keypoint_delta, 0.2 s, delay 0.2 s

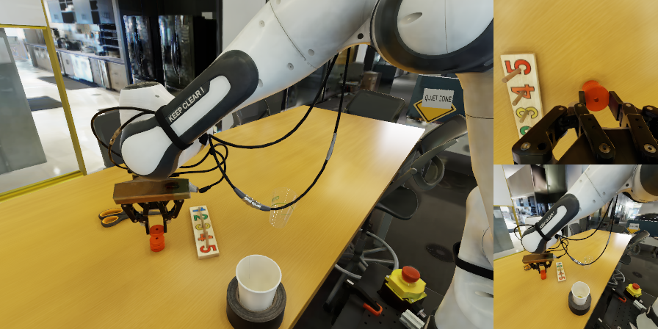R -201 436 513, -2 100 2, -96 -2 -26, 37. Camera 516, 2 44 90, 100 -5 0

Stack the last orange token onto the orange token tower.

R489532517471499483541501502
